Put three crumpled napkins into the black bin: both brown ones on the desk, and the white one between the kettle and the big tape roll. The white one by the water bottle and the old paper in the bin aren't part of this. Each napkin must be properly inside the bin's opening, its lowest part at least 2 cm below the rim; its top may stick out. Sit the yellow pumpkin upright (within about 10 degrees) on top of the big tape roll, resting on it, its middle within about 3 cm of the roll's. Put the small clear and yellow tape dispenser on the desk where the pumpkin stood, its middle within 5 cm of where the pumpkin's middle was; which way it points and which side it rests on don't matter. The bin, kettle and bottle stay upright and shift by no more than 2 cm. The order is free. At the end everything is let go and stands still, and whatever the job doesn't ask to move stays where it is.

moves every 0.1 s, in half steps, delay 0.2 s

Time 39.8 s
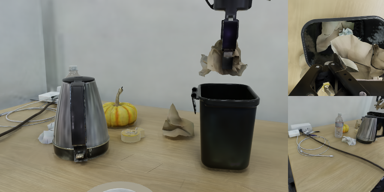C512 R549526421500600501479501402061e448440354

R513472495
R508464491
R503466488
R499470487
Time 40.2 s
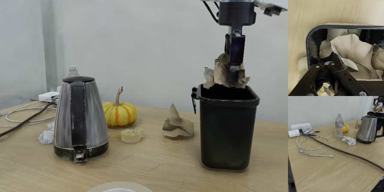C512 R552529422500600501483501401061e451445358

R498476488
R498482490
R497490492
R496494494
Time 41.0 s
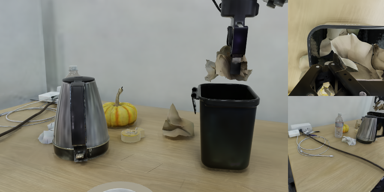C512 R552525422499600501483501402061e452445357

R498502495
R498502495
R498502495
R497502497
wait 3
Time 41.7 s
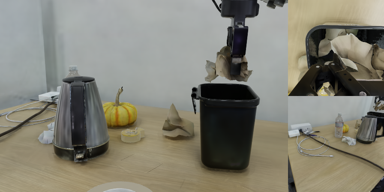C512 R552525421499600500483500402061e451444357

hold
hold
hold
R504500502
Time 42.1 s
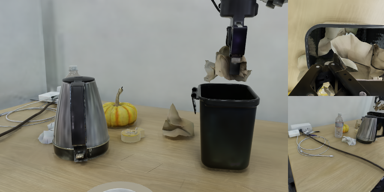C512 R551525421499600500483500402061e451444357

R504500502
R504530502
R504560502
R502576501
R501592503
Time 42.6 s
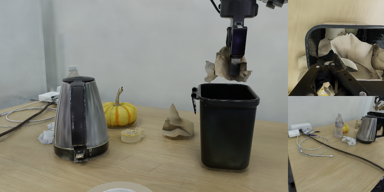C512 R551527421499600500482500402061e451444357

R502594505
R502590510
R502566512
R503554512
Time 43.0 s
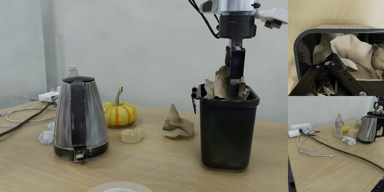C512 R551540419500600498481498402061e451446358

R503546514
R504542515
R504542515
R504538515
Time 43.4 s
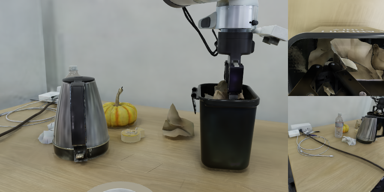C512 R551546419500600498481498402061e452447360

R504536515506498502490
R504532515506498502490
R504532515506498502490
R504530517506498502490
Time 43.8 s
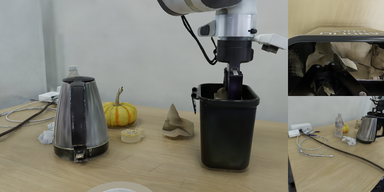C512 R551550419501600497482497402061e453448361

R504526517507498503490
R504522517507498503527
R504516515507498503527
R504512515507498505527
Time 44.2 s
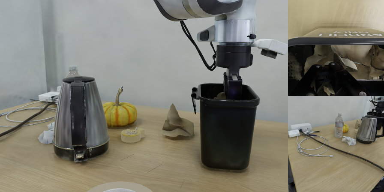C512 R551553419501600497482497402061e453449361

R503512514507498505520
R503512514507498505511
R506510511505498504500
R509508508
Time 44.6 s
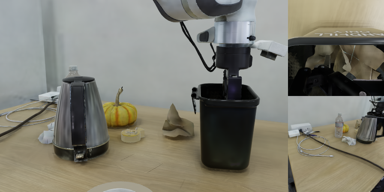C512 R550554420500600498481498402088e453449361

R510502507
R508500506
R504498506
hold
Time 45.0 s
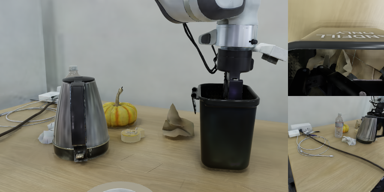C512 R551555420499600500482500402087e454450361

hold
R494498498
R495498496
R495498496
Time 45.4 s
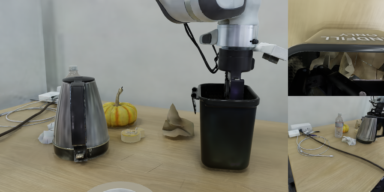C512 R552555421500600500482500402087e455451362

R495498496
R497498497
R499498497
hold
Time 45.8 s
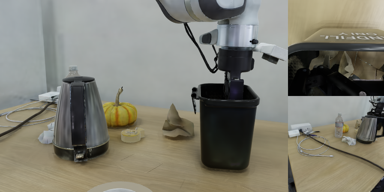C512 R552555421499600500482500402087e455451362

hold
hold
hold
hold
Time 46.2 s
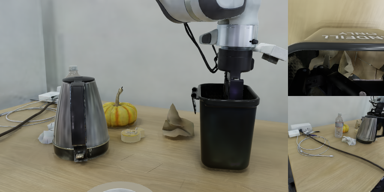C512 R551555421499600500482500402087e455451362

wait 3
R499470497
R499440497
R497396501
R495360502
R473358532499498497483
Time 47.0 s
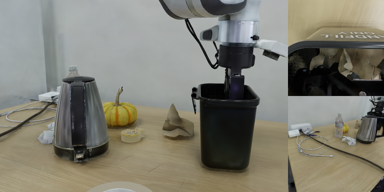C512 R552549421498600500482500402087e454449360

R451372562497498497483
R428412595497484497486
R412448621495470496500
R406490631495460496500
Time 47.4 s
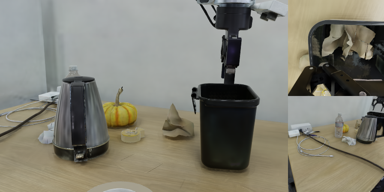C512 R546528428498600502485502401070e450445359

R409516633495456496500
R418548628495452496500
R429572622495450496500
R445598607495462496500
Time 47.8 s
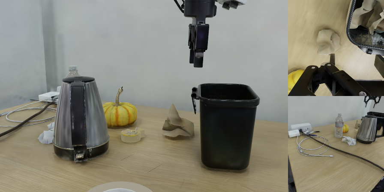C512 R530525448498600501505502400070e446446363

R458614595498472495500
R480612570501484494500
R496602549501490494500
R509568530501494494500
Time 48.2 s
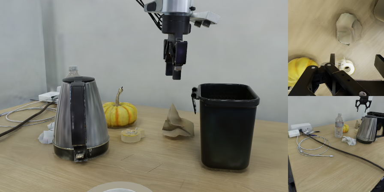C512 R519539462497600499520500402070e446452370

R514536519502494494500
R513514516502496494500
R511506516502496494500
R511506514502496494500
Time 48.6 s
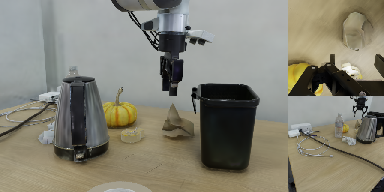C512 R519547463497600498521499402070e446456373

R510508513502496494500
R509510510502496496500
R505510509
R504508506
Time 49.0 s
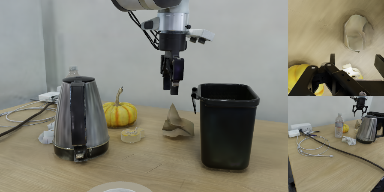C512 R520547465499600499522500402070e446457373

R503504503
hold
hold
hold
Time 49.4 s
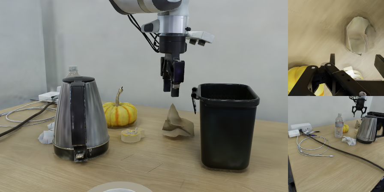C512 R520548465500600499523499403070e447457374

hold
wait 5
R500504489500490500500
R502510481500482500500
R502518475500474500500
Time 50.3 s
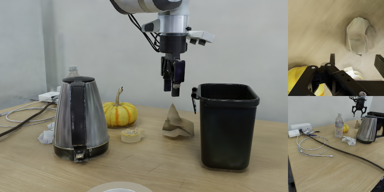C512 R521548466500600500524500403070e447458374

R501524468500470500500
R499536467500470500500
R495544465500472500500
R492548473502480501500e515484476
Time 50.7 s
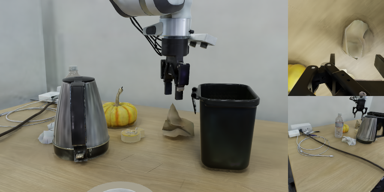C512 R522551463500600499537499407070e448458373

R490548478502488501500e519488478
R489542484
R490534487
R491528490
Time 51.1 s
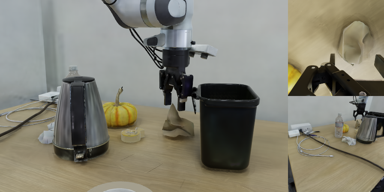C512 R522559461500600499545500410070e450458372

R491526492
R492526492e516500487
R494526493e520500485
R496526494
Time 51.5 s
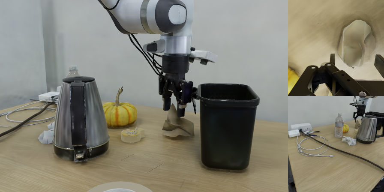C512 R522562460499600500546500411070e452458371

R499524493
R496518494500506500460
R493514495498506499460
R493510497498506499460
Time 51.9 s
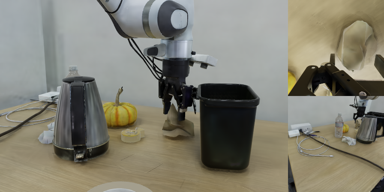C512 R522564460499600500547501412067e454459369

R493508497499506497460
R495508496499506497460
R495508496499506497461
R493506495498504499470
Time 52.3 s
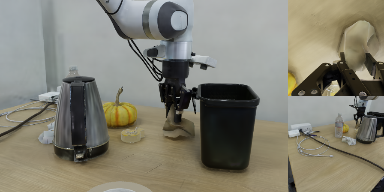C512 R522565460499600500547500412030e454459370

R493506495500502500474
R493506495500502500474
R494504493500502500474
R494504493
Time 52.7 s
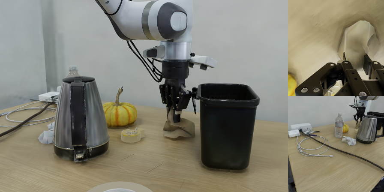C512 R522565460500600500545500411027e454459369

R494504493
R494504493
R495504496
R495504496
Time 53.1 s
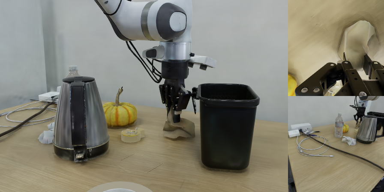C512 R522565460500600501544501410027e454458369

R495504496
R497504497
R497502497
hold
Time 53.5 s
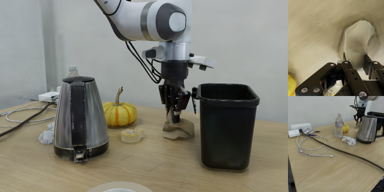C512 R521566460500600500545500410027e454458369

hold
R501468498
R500438500
R496386505
R496340514
R501302518503506499490e485454469
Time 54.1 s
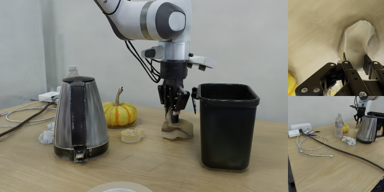C512 R520563459499600499545499411027e453456368

R505286519503512499490e489460471
R520288504503520497490
R535298489503524497490
R561322459503526497490
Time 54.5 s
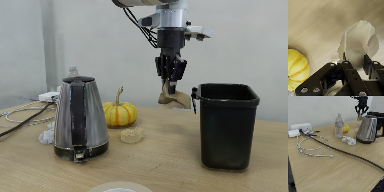C512 R518537459499600498541499409027e450450364

R581342435503528497490
R602384407503528497490
R616416389503528499490
R613466386504528500490
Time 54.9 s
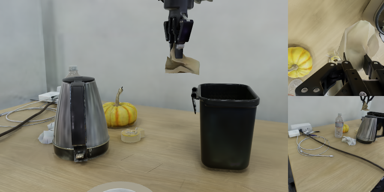C512 R526515450499600498528498404027e450445359

R606500391504526500490
R577528422506522501490
R553542453507516499490
R528524486510510498490
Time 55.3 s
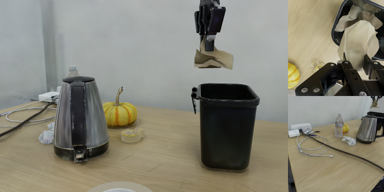C512 R542515431499600496514496401027e453444354

R514504504508504497490
R510484513508502497490
R511474516511502496490
R513470516511502496490
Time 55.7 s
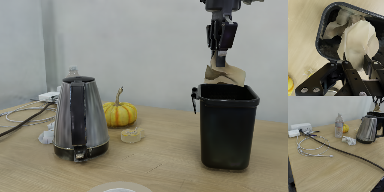C512 R544522427498600495511496401027e455444352

R511472516509502495490
R509474510508500497490
R508482508
R506492502
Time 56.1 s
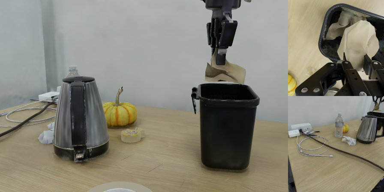C512 R545519429499600498510499400026e454443352

R506500501
R504504502
R501506503
R500506504
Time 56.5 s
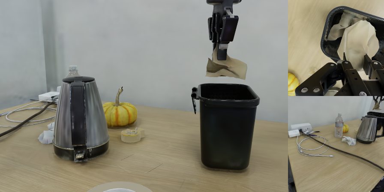C512 R545518429500600500509500400026e454443351

R500506504
R501506503
R501504503
R504502502
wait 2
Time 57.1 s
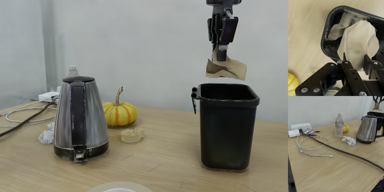C512 R545518429499600500510500400026e454443351

hold
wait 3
R503528503
R502560505
R499584506
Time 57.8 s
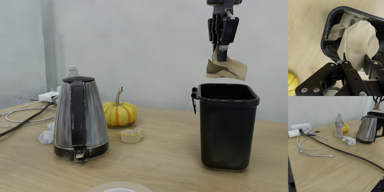C512 R546518429499600500510500401026e455443352

R497578503
R492570499
R492556494
R490546493
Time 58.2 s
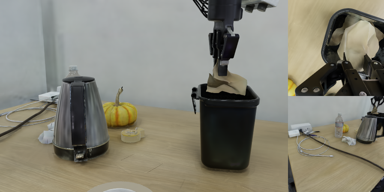C512 R547530431499600500510500401026e456446353

R490540493
R490536493
R490530493
R491526492
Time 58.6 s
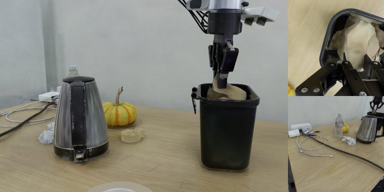C512 R547536431499600501510501401026e457447354

R489524491
R489524491
R489524491
R490518493
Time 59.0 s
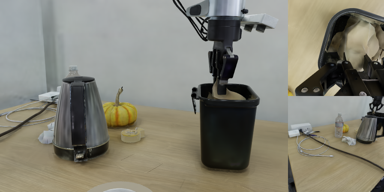C512 R547539431499600501510501401026e458447354

R490514493498500499526e502494490
R490508493498500499526e500494489
R491506490498502499526
R495506487496502498517
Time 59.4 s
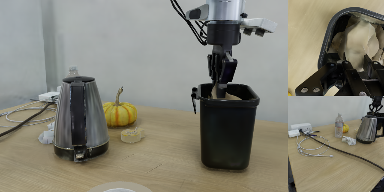C512 R546541432499600502511502401034e458448354

R495506487494502498509
R494504489
R494502493
R496498494
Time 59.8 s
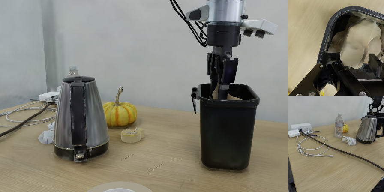C512 R546542431499600500511501401052e459448353

R496494494
R498492495
R497492497
R497496497
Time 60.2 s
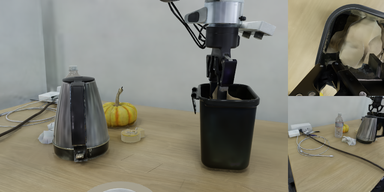C512 R546542431499600500510500400052e458447353

hold
hold
hold
hold
